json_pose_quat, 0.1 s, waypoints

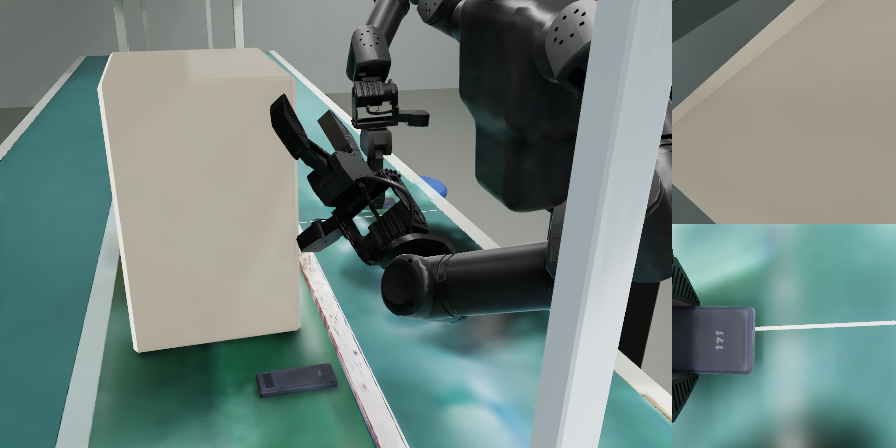R 143 -339 40, 0 -1 -100, 4 100 -1, 47. L 399 92 377, 29 -72 63, 71 60 36, 108. Camera 562 998 566, -22 -90 -38, -97 24 0
{"right": {"position": [0.143, -0.339, 0.040], "rotation": [0.000, 0.021, 1.000, -0.007], "gripper": 0.047}, "left": {"position": [0.399, 0.092, 0.377], "rotation": [0.848, 0.319, 0.289, -0.311], "gripper": 0.108}}

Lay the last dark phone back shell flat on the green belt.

{"right": {"position": [0.188, -0.379, 0.052], "rotation": [0.006, 0.159, 0.987, -0.018], "gripper": 0.002}, "left": {"position": [0.398, 0.092, 0.378], "rotation": [0.847, 0.319, 0.289, -0.310]}}
